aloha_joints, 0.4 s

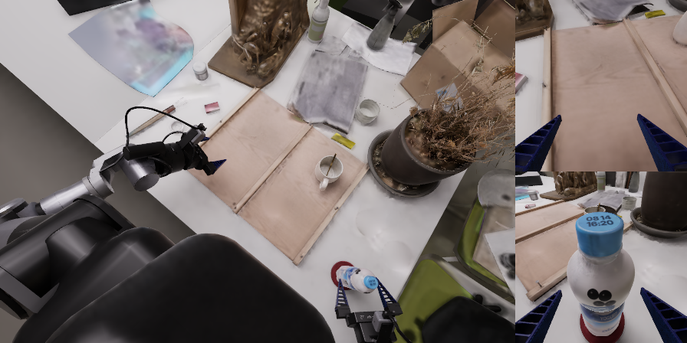R joints 30 -75 21 -109 -15 -28 -64, 268 -284 120, 71 60 -38, 64 -77 0, 102. L joints 27 46 2 -123 46 30 94, 339 317 102, 76 -23 -61, -27 -96 3, 103. Camera 154 -7 879, 25 19 -95, 61 -80 0
[0.473, 0.803, 0.038, -2.146, 0.795, 0.516, 1.634, 1.00, 0.517, -1.301, 0.360, -1.905, -0.256, -0.483, -1.118, 0.99]

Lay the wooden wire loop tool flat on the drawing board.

[0.498, 1.140, 0.151, -1.976, 1.139, 0.603, 1.686, 0.67, 0.837, -1.391, 0.173, -1.889, -0.313, -0.705, -1.175, 1.00]
